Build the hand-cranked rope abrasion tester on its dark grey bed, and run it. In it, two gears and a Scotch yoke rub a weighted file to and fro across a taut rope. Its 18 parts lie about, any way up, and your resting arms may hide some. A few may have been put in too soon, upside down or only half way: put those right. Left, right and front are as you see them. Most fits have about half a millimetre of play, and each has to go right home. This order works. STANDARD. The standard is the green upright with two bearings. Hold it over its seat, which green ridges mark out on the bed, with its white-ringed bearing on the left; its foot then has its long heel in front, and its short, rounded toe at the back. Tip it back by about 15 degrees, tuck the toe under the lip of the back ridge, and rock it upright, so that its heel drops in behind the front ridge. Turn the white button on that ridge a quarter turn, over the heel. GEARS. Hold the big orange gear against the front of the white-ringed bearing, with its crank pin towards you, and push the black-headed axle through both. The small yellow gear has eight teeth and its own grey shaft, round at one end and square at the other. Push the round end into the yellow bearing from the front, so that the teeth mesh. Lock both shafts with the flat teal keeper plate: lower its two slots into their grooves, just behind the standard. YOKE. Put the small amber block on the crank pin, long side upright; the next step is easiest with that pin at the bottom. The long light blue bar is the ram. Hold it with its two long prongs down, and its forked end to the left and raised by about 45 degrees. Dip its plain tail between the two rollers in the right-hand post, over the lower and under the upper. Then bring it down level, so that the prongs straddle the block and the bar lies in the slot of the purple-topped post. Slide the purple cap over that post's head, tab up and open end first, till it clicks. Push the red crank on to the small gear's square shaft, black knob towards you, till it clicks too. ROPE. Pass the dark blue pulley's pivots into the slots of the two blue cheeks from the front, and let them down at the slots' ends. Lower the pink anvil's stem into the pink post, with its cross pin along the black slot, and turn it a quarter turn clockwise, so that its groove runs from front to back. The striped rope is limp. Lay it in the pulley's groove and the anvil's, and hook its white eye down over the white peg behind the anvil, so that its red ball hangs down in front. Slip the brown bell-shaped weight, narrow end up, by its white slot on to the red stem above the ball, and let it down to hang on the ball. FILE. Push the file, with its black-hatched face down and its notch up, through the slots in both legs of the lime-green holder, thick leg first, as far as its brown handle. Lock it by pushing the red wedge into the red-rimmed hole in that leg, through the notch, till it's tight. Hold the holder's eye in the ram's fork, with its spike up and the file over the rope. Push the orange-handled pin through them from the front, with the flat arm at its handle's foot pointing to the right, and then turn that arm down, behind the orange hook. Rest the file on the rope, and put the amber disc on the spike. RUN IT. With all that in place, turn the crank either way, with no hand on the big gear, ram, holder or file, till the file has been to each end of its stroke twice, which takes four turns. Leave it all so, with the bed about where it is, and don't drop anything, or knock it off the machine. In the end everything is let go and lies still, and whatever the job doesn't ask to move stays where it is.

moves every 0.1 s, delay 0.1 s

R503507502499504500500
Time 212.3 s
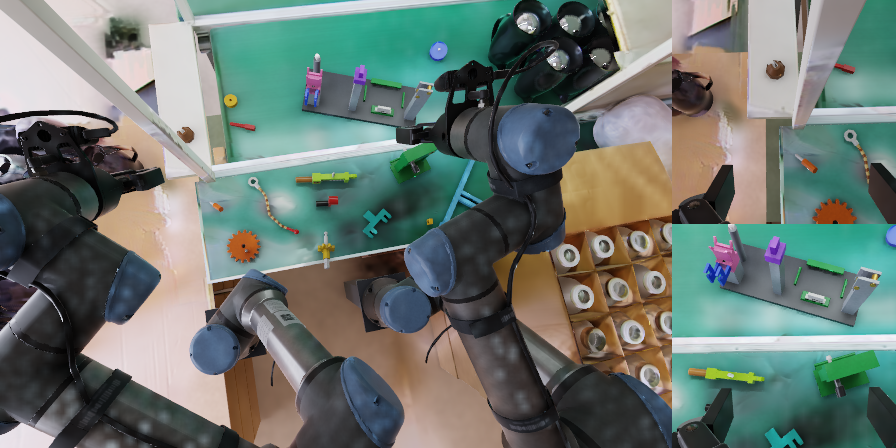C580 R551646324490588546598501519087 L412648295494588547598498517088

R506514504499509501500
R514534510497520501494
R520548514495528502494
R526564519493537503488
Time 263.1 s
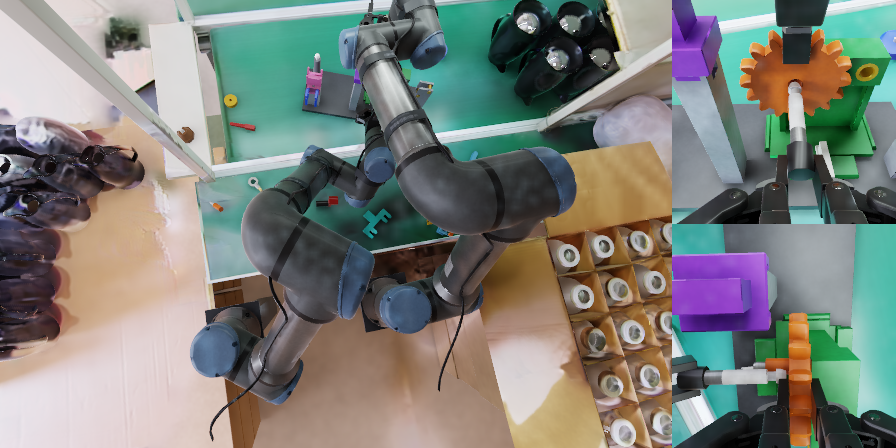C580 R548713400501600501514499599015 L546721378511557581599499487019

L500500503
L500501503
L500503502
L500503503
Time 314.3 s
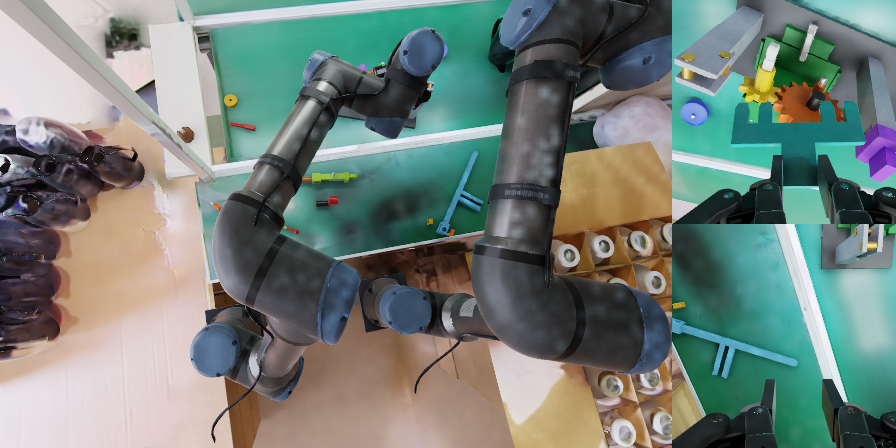C580 R611657355499600500512500599033 L550683392507582556404520483025

L510488551520511510490
L512511536514511510490
L515524527509512510490
L515537515504511510490
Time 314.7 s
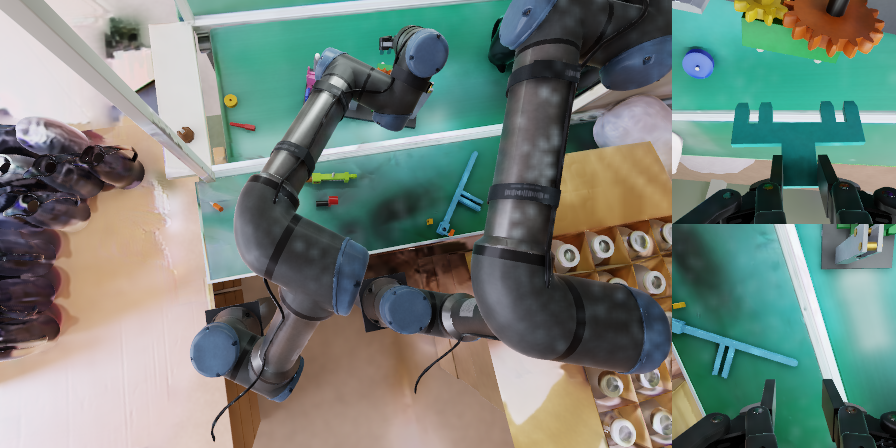C580 R611657355499600500512500599033 L554684407507571570400509500025

L514537511503511509490
L510529506502508506490
L507521504501505504490
L503510501
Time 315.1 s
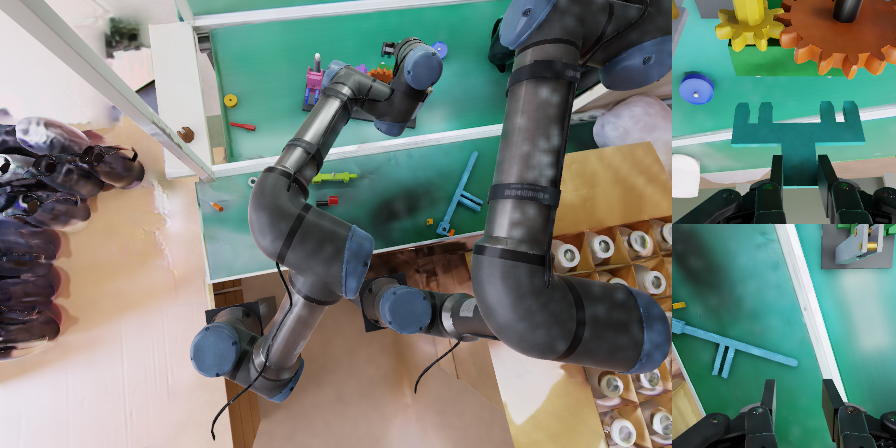C580 R611657355499600500512500599033 L558695411508569571401500511025

L501505500
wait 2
L499503500
L499507500
L499506500
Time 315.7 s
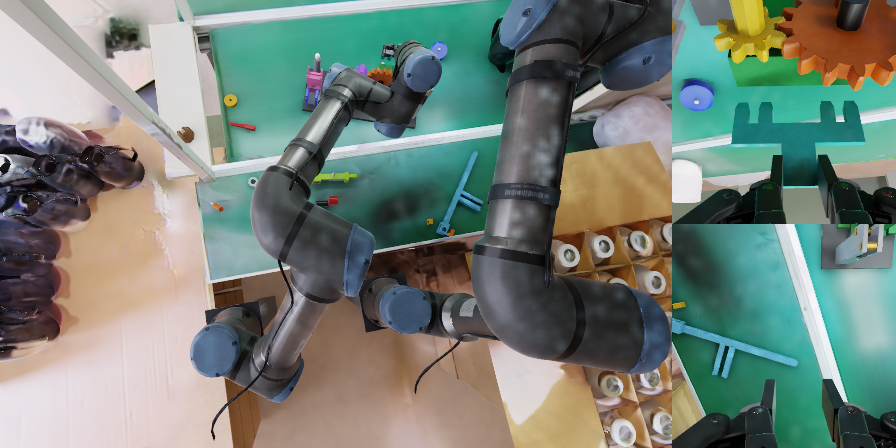C580 R611657355499600500512500599033 L559697410508569572401500511025

L499507500
L499508500
L499509500
L499507500
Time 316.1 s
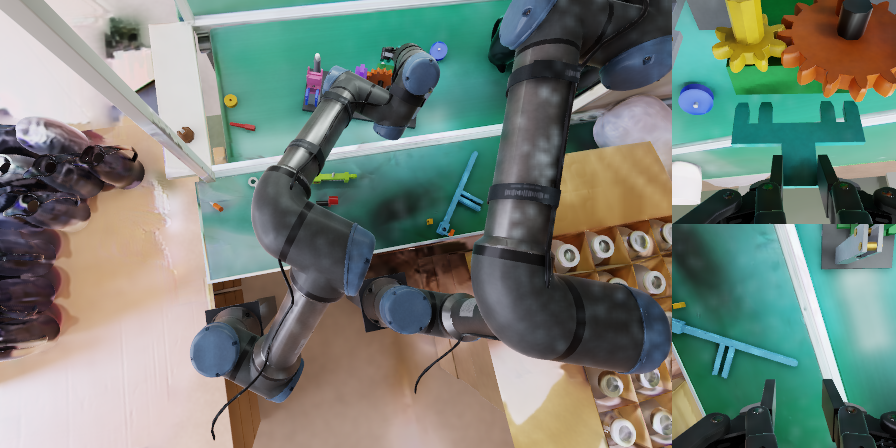C580 R611657355499600500512500599033 L558699410508569572401500511025

L499505501
L499505501
L499507501
L499508501
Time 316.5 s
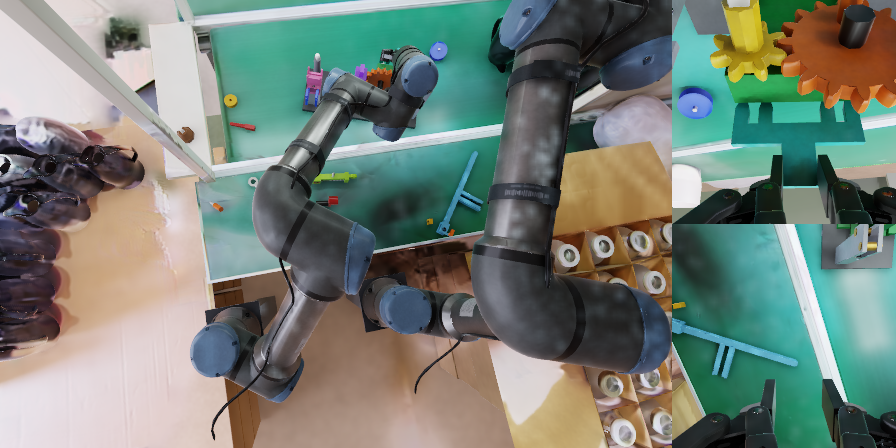C580 R611657355499600500512500599033 L558700410508569572401500511025

L499511500
L499512500
L499510500
L499510501
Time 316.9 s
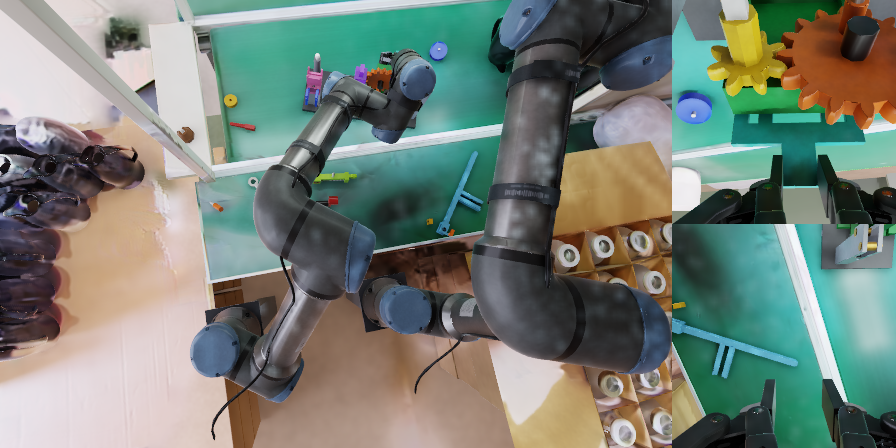C580 R611657355499600500512500599033 L558704410508569572401499511025

L499510501
L499509501
L500508500
L500507500
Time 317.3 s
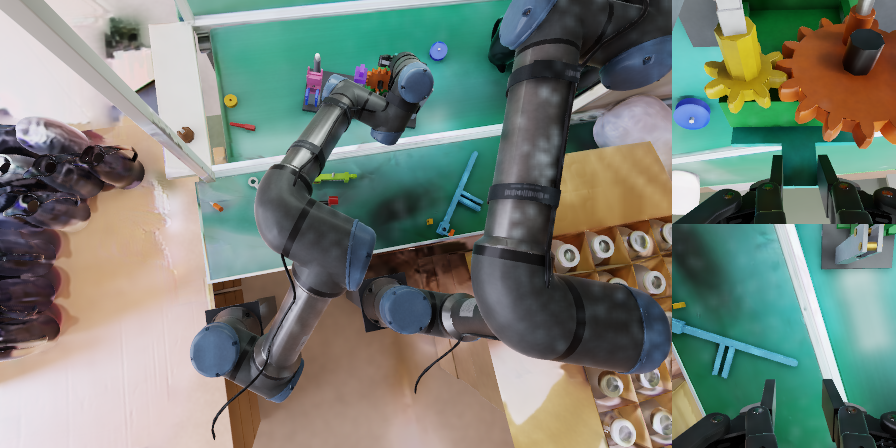C580 R611657355499600500512500599033 L558706410508569572401499511025

L500507500
L500505500
L499503500
L499502500
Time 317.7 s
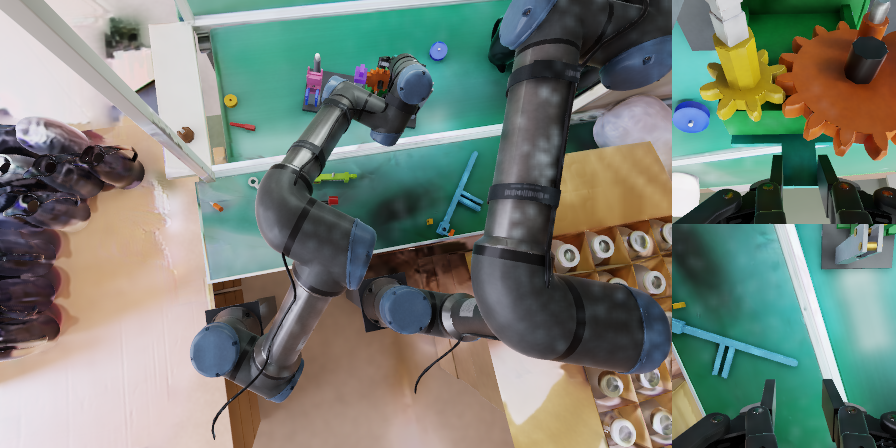C580 R611657355499600500512500599033 L558708410508569572401499511025

hold
hold
hold
L500501501
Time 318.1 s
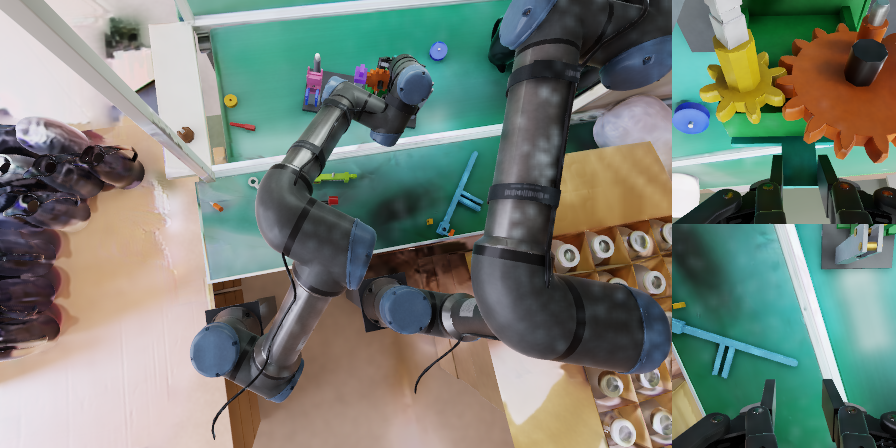C580 R611657355499600500512500599033 L558708410508570571401500511025

L500502500
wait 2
L500501500499500501518
L500501500499500501518
L500501500500500501518
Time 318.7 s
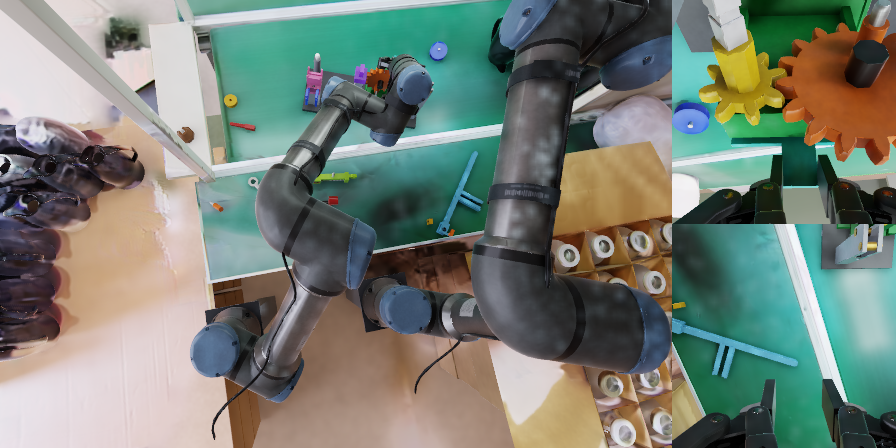C580 R611657355499600500512500599033 L558709410507570571401499511032

L500499500501500500511
hold
hold
hold
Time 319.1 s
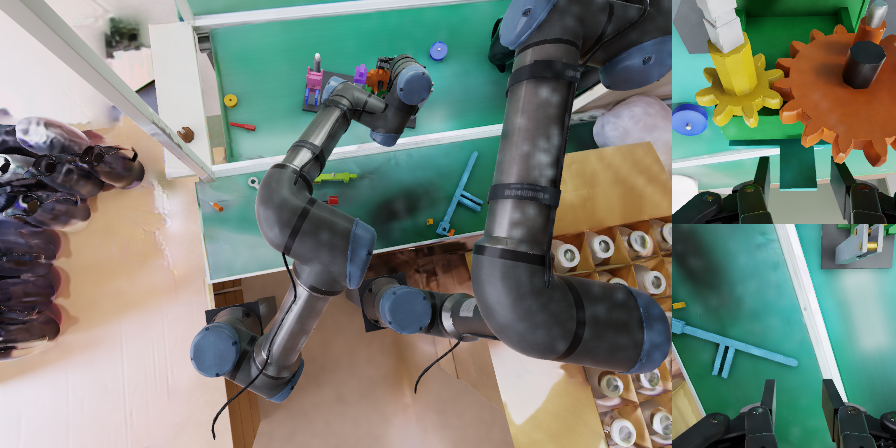C580 R611657355499600500512500599033 L558709410507570571401499511043

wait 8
L500495495
L499490490
L495480480499502501500
L492473475498503501500
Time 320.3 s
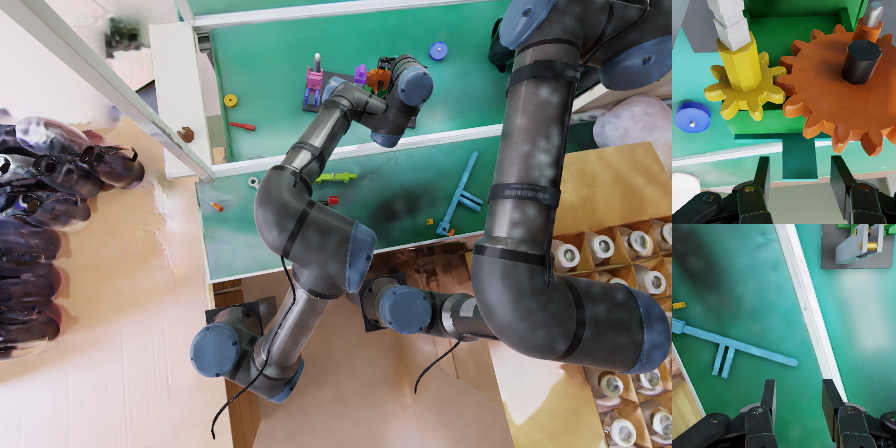C580 R611657355499600500512500599033 L558705407508570571401499512043

L482473478496511505500
L474477487494516508500
L459479495490526513500
L453477497488531515500
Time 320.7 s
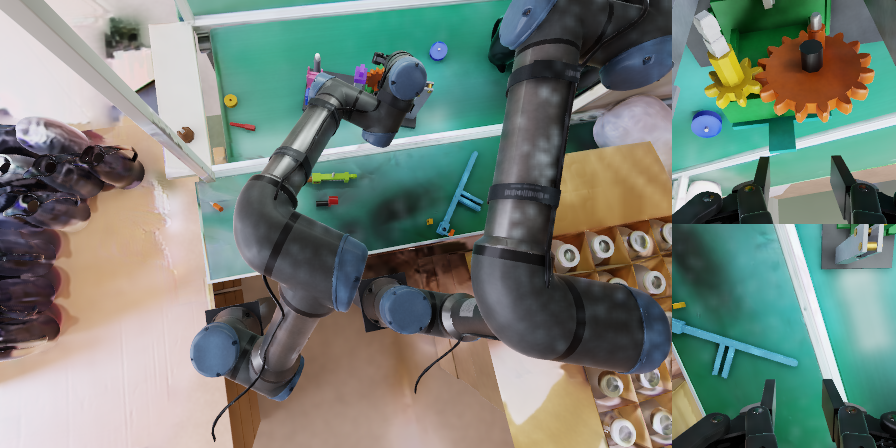C580 R611657355499600500512500599033 L550695401514575564405492531043

L446478498486536517500
L446479498487537517500
L445489498486538517500
L444498498486538517500
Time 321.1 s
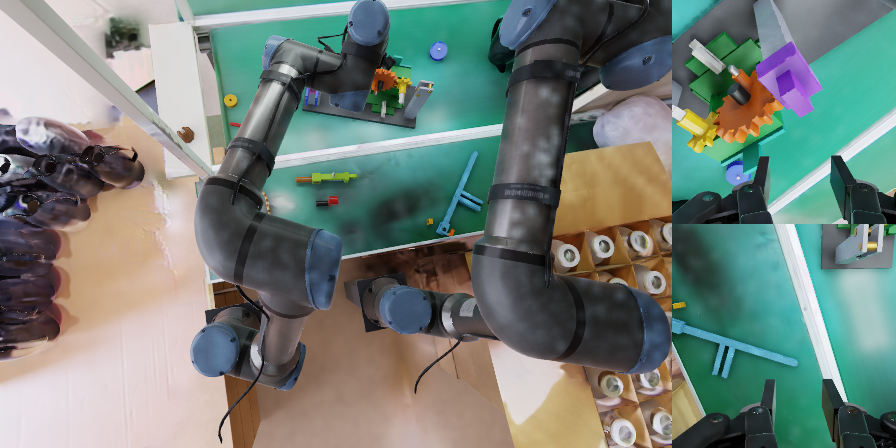C580 R611657355499600500512500599033 L531688400521589541433483572043

L444513498486538518500
L443525498486537518500
L446532498487535517500
L448533499487533516500
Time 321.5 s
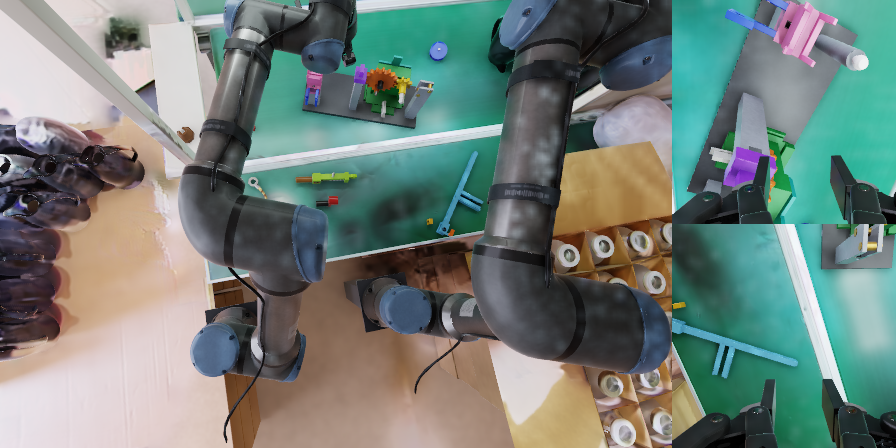C580 R611657355499600500512500599033 L511693399514598516477487597043

L457529499489528513500
L464525500491523511500
L476517499494515507500
L483513499496510505500
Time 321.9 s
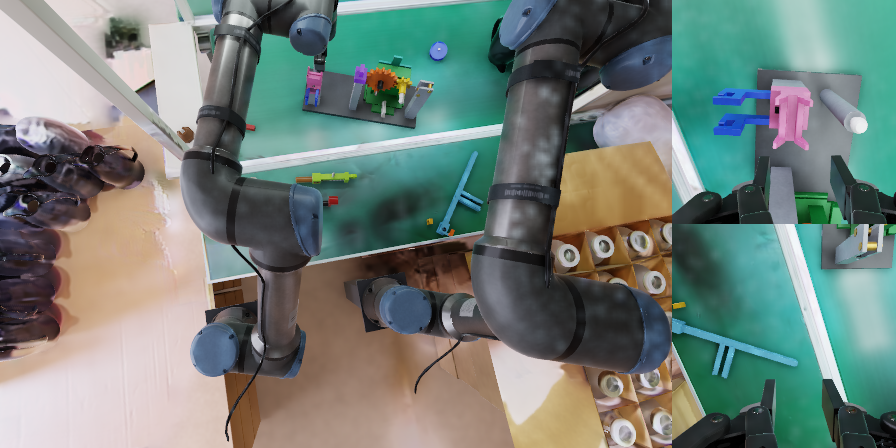C580 R611657355499600500512500599033 L500701399504600503507497600043

L492508500498504502500
L496506500
L498504500
L498503500
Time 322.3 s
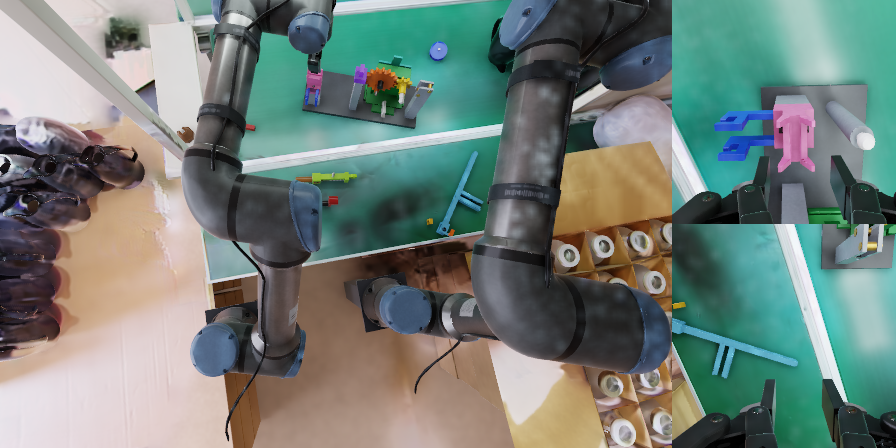C580 R611657355499600500512500599033 L497703398501600501513499599043

L498503500
L498503500
L499503500
L499502500
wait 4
L500508500
L500515500
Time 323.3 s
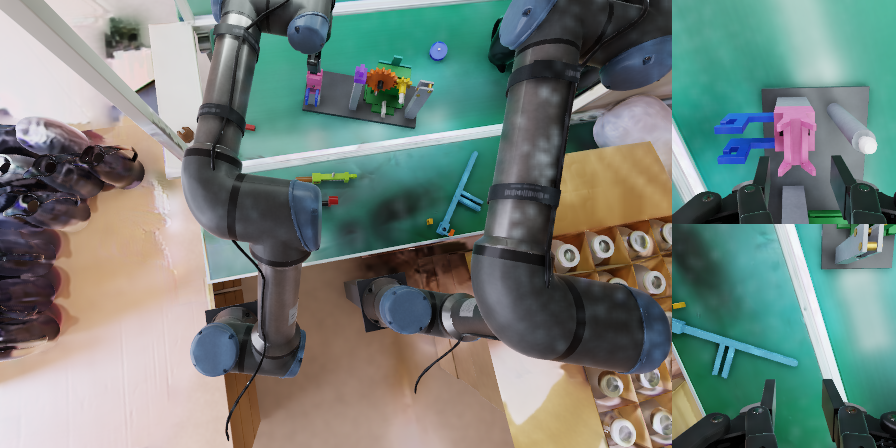C580 R611657355499600500512500599033 L496704398501600500513500599043

L500528500
L500533500
L500532499
L500525499
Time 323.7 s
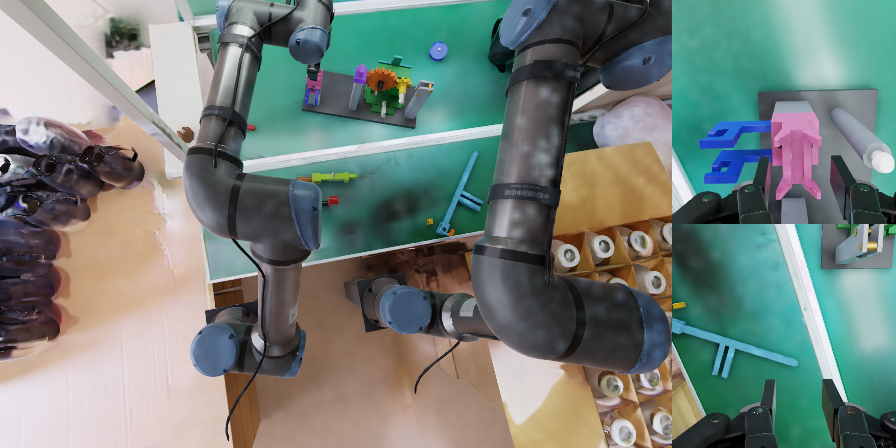C580 R611657355499600500512500599033 L496714398501600500513500599043

L500516499
L500511500
L500505500
L500503500
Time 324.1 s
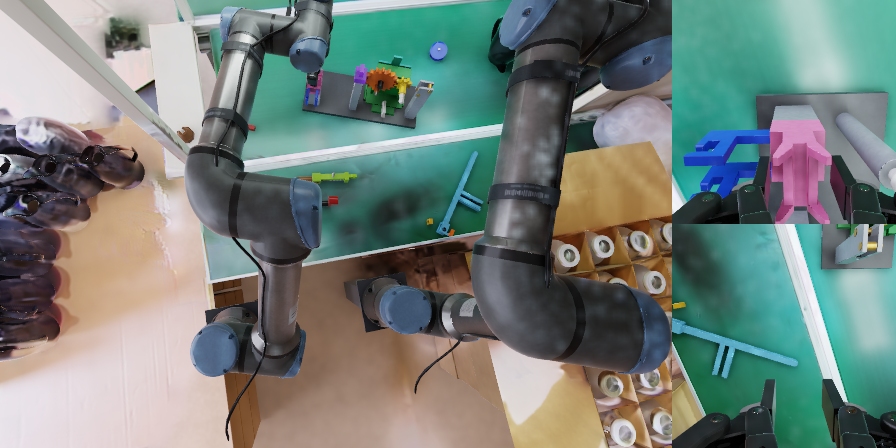C580 R611657355499600500512500599033 L496718398501600500513500599043

L500501499500500500460
L500501500500500500460
L500500500500500500460
L500499500500500500475
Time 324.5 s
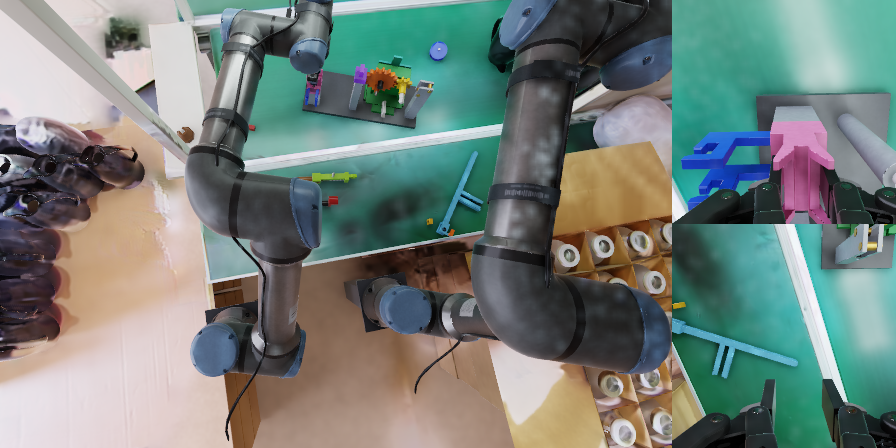C580 R611657355499600500512500599033 L496719398501600500513500599023

L500499500500500500478
L500499500500500500478
L500499500500500500478
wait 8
L500500500500504500490
L500500500500508500490
L500500500500518500490
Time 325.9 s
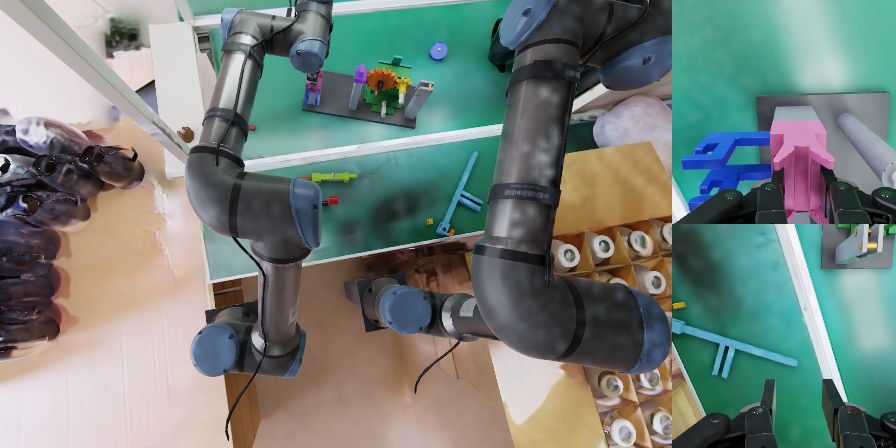C580 R611657355499600500512500599033 L496719398501600500517500599023

L500500500500524500490
L500500500500529500490
L500500501501529500490
L500500501501530500490
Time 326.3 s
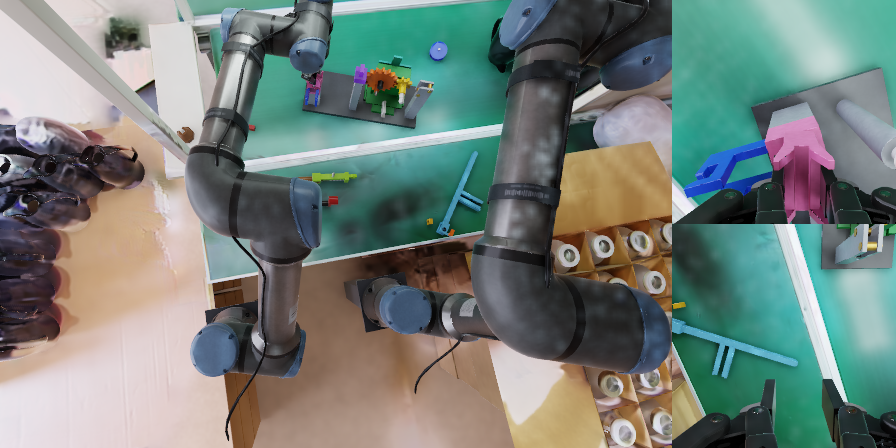C580 R611657355499600500512500599033 L496719398501600500548500588023

L500500501501530500490
L500499500500530500490
L500499500500530500490
L500499500500530500490
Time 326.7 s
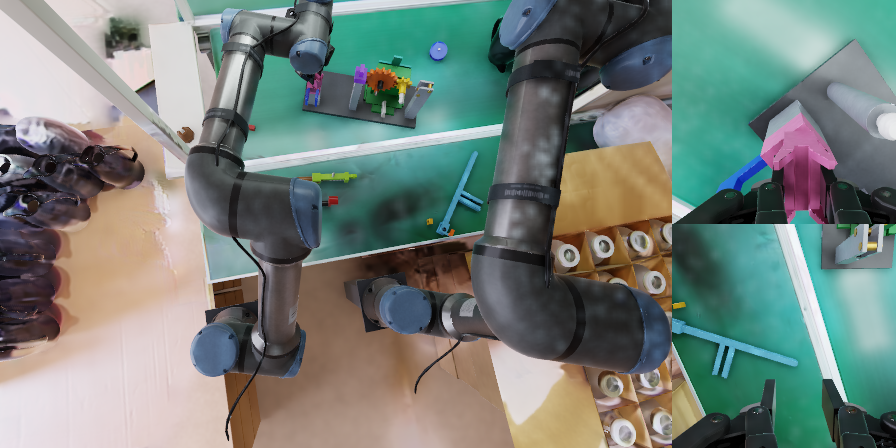C580 R611657355499600500512500599033 L496719398501600500574500567023

L500500501501530500490
L500500501501530500490
L500500501501530500490
L500499501500530501490
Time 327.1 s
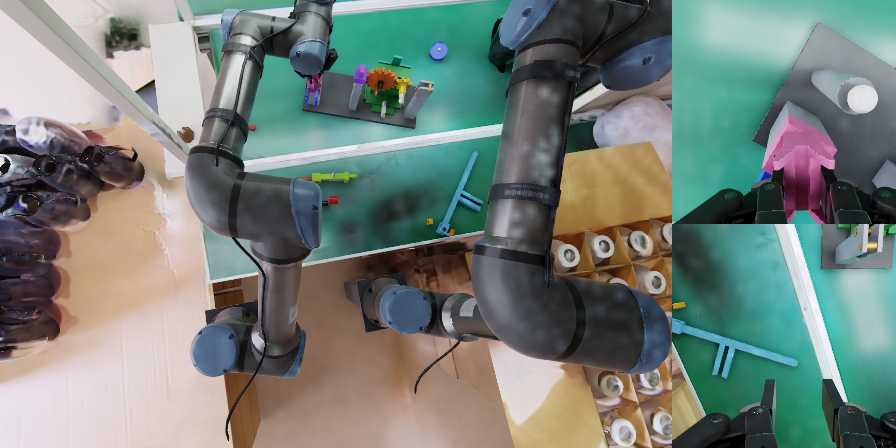C580 R611657355499600500512500599033 L496719398501600500595499531023

L500499501500530501490
L500499501500528501490
L500500501501525500490
L500500501501518500490
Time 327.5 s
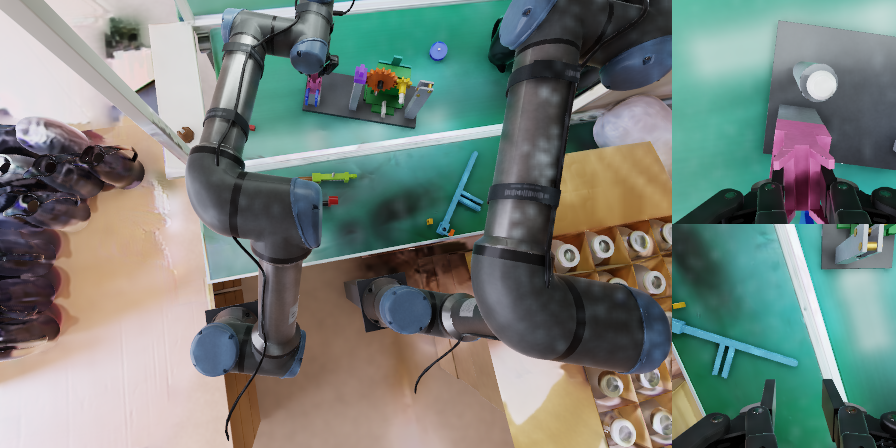C580 R611657355499600500512500599033 L496719398500600499600500499023

L501500501501508500490
hold
hold
hold
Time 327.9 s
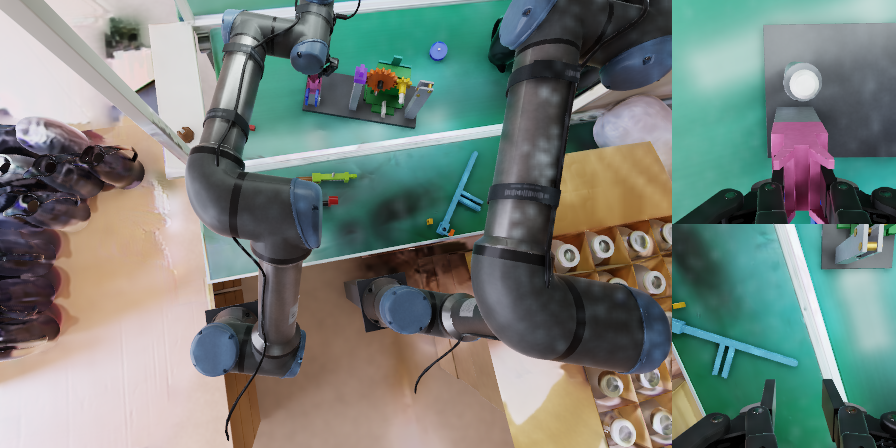C580 R611657355499600500512500599033 L496719398500600500599500489023

hold
L501499500500500500518
L501499500500500500518
L501499500500500500518
L500501500500500500511
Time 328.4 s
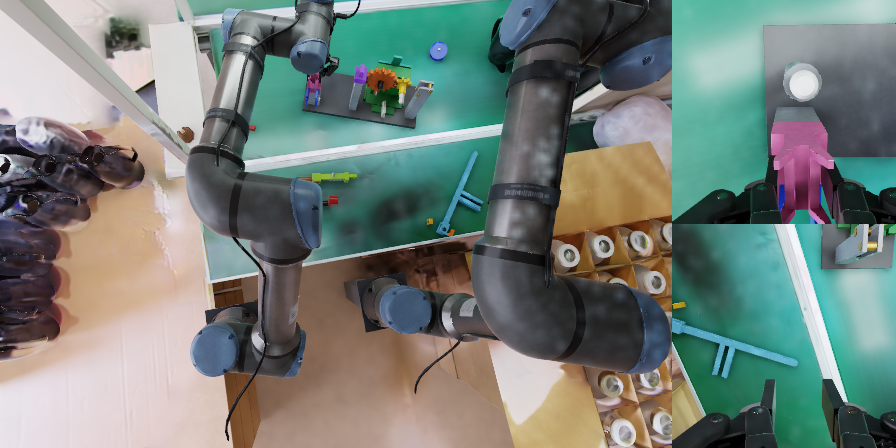C580 R611657355499600500512500599033 L496719398500600500599500489041

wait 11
L500493500501500500500
L500487500
L502468500504500499500
L504454500506501499500
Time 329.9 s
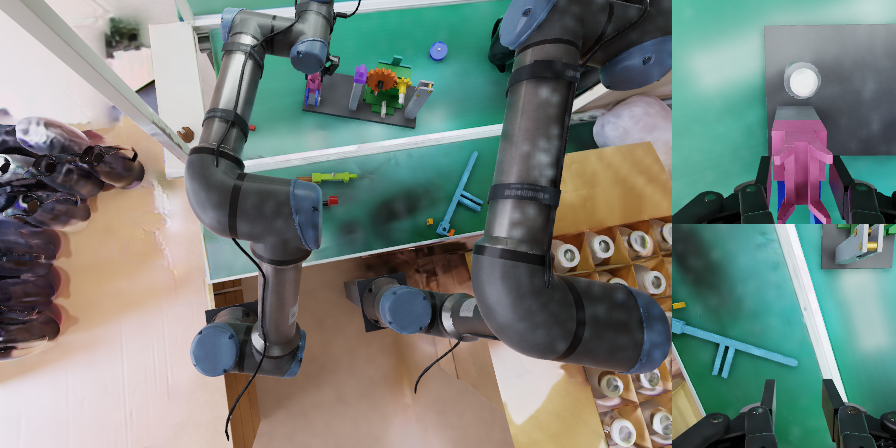C580 R611657355499600500512500599033 L496716398500600501599500489041

L511443498509501499500
L518445496510501499500
L531454492511500498505
L541465488510500498505
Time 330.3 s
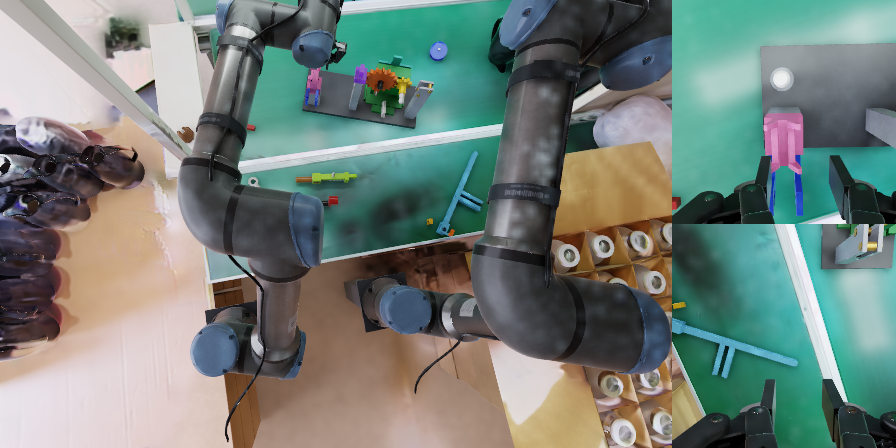C580 R611657355499600500512500599033 L501699397501599511599500488041

L552480484509500498509
L557487483508500499500
L552495485507500499507
L544496487505500499500
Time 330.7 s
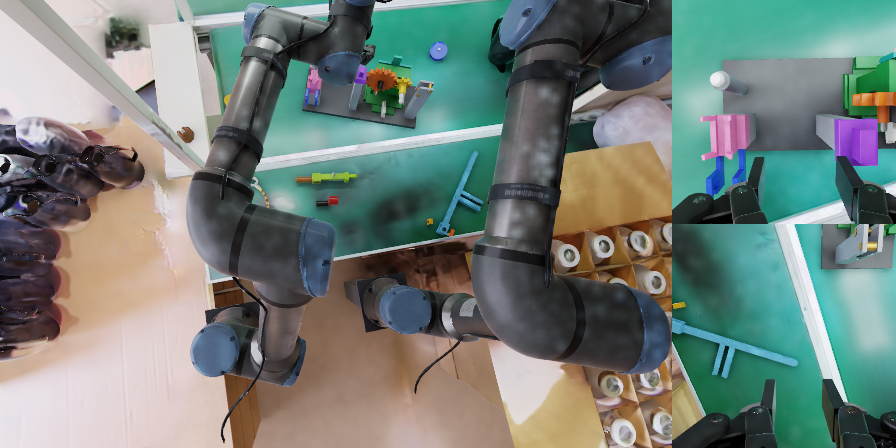C580 R611657355499600500512500599033 L521692391503597522599500488050

L528497492504500499500
L519496494
L508497498
L504497499
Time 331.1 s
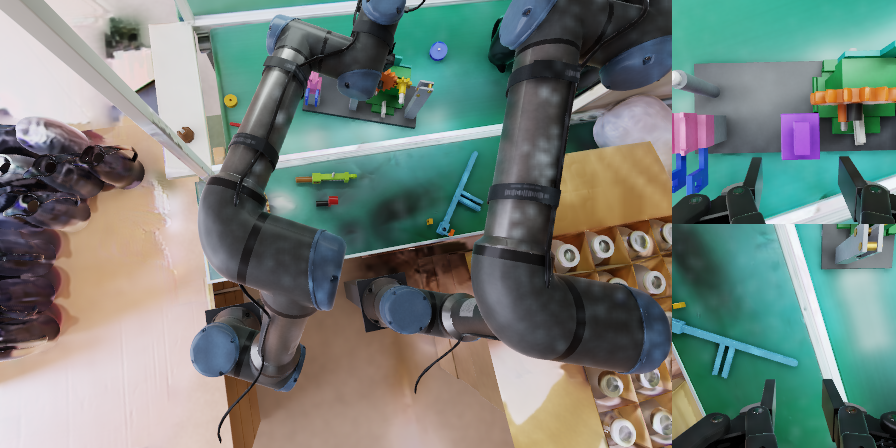C580 R611657355499600500512500599033 L529692388504597525599499488053

L500497500
L500497500
L500497500
L500498501
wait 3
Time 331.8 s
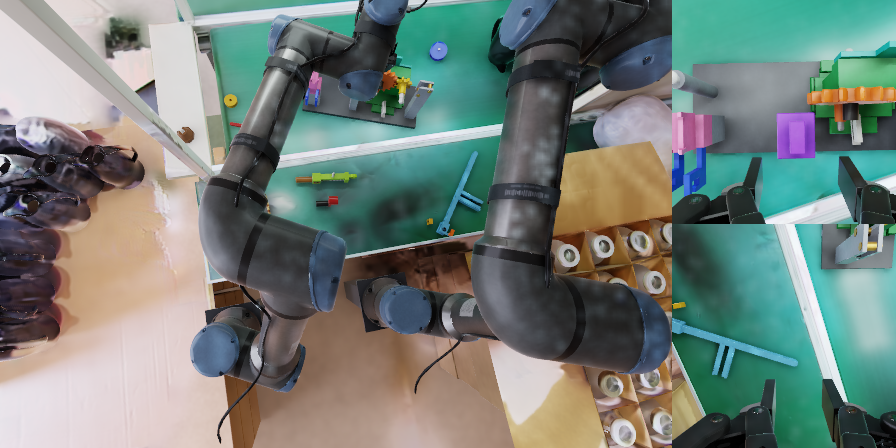C580 R611657355499600500512500599033 L529692388504597526599499488053

hold
L500506502
L500513504
L501526507
L501535508
L500533508
